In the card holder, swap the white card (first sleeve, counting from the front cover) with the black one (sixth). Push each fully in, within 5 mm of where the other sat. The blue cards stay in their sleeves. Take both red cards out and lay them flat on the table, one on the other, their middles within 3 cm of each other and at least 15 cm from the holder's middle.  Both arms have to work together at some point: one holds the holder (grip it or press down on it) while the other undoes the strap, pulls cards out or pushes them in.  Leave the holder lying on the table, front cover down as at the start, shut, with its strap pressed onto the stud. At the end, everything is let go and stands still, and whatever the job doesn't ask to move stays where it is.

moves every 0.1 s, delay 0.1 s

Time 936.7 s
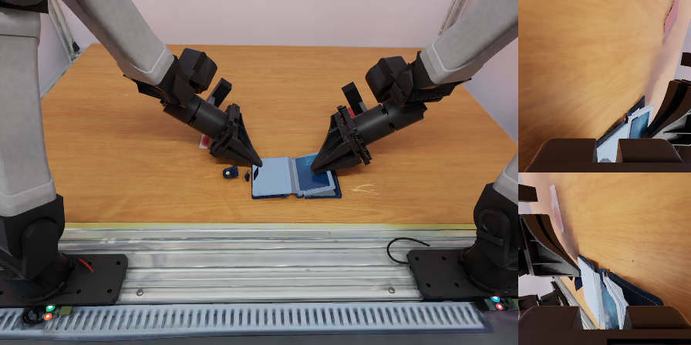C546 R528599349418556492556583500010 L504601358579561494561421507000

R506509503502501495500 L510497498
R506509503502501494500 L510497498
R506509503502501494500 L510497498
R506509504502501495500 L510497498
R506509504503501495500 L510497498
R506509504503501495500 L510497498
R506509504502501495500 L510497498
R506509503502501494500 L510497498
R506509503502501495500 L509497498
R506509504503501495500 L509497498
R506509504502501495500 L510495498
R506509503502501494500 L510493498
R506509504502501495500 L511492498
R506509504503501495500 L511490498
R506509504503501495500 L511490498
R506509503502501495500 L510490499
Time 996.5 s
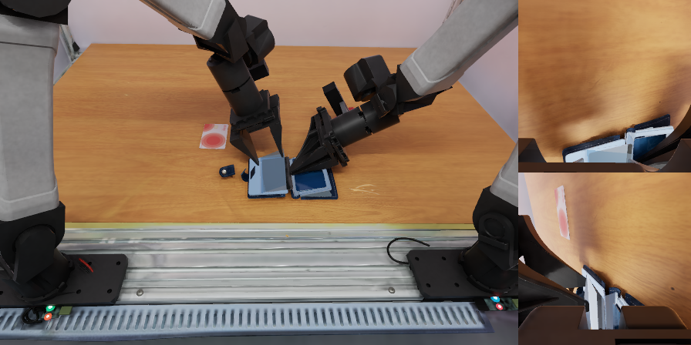C546 R518602350418557497557582505003 L508600360539592496592461501047

R499504500501501498508
R499504500501501498508
R499504500501501498508
R499504500500501498507
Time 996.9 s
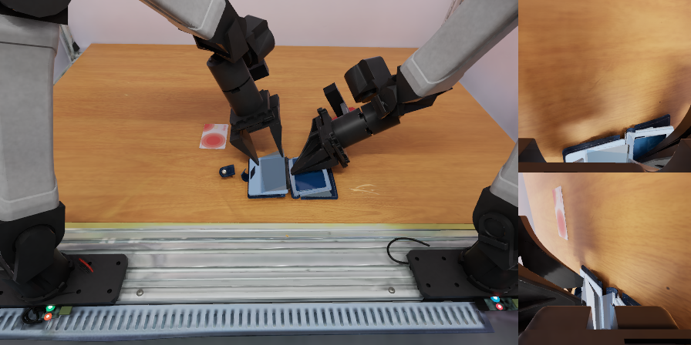C546 R519602350418557497557582505001 L508600360539592496592461501047

R499504500500501498507
R499504500500500498507
R499504500500500498507
R499504501501501498507
R499504501501500498507
R499504500500501498507
R499504500501501498507
R499504500500501498507
R499504500500500498507
R499504500500501498507
R499504501501501498507
R499504500500501498507
R499504500500501498507
R499504500500501498507
R499504500500500498507
R499504500500500498507
R499504501501500498507
R501501501501501498506
R503499500501501498506
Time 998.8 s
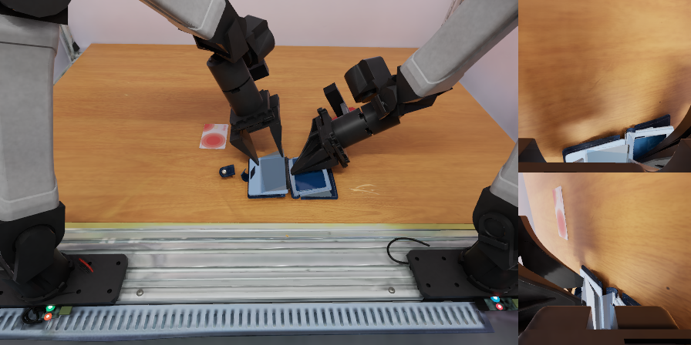C546 R519602350418557497557582505001 L508600360539592496592461501047

R504497500
R505494500
R504493501
R501491503
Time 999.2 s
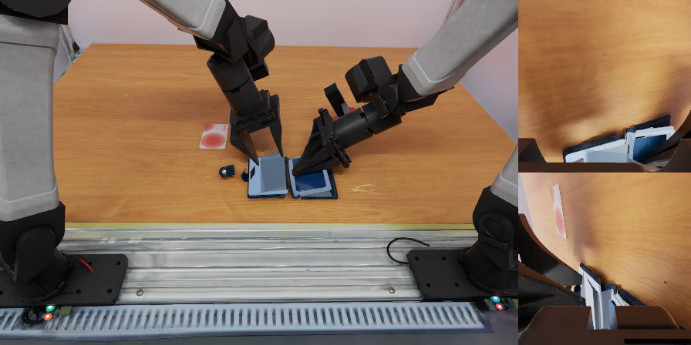C546 R519602349419558496558581504001 L508600360539592496592461501047

R499489504
R498488505503500501500
R494488506503500502500
R490489507504500502500
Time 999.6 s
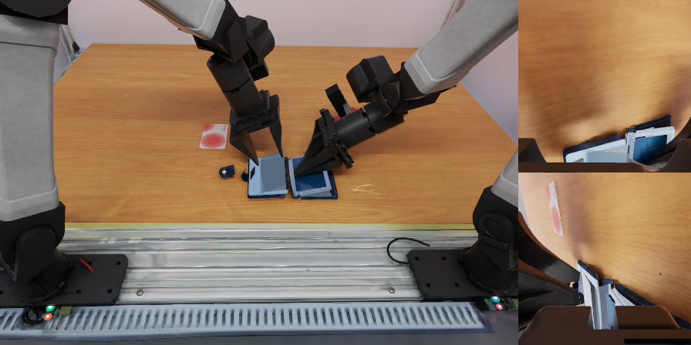C546 R520602348420559496559580503001 L508600360539592496592461501047

R490489507504500502500
R488490507503500502500
R486490507503500502500
R486490507504500502500
R483490508504500502500
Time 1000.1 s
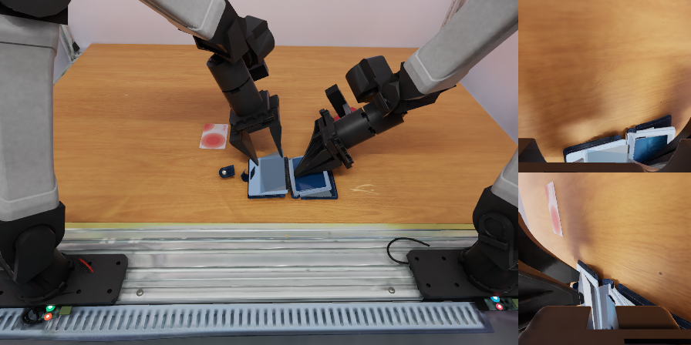C546 R520602348420560496560580502001 L508600360539592496592461501047

R482490508504500502500
R483490508503500503500
R486490509503500503500
R488489509503500503500
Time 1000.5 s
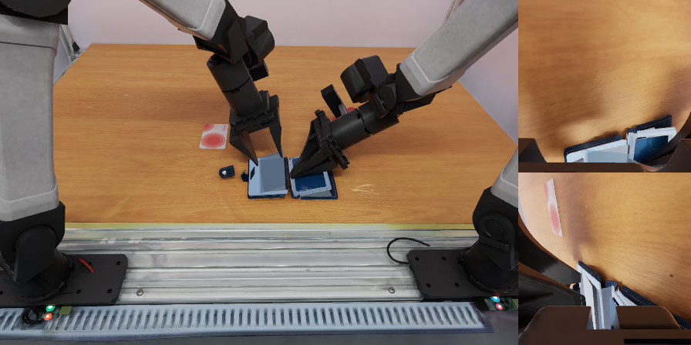C546 R518602348421561496561579503001 L508600360538592496592462501047

R488489509503500503500
R488489509503500504500
R488489509503500504500
R490489509503500503500
